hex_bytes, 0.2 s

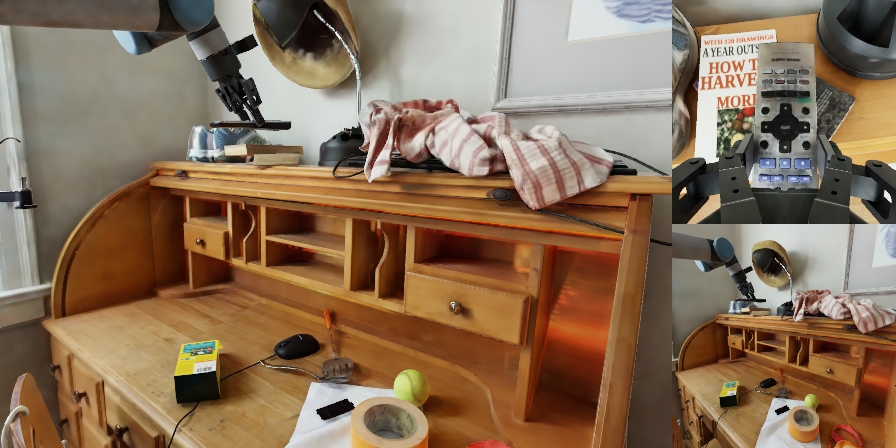R -197 -86 915, 40 84 37, 68 0 -73, 47. Camera 442, 0 17 99, 100 -1 0

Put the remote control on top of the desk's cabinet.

95F6FA9138378077AEEC7
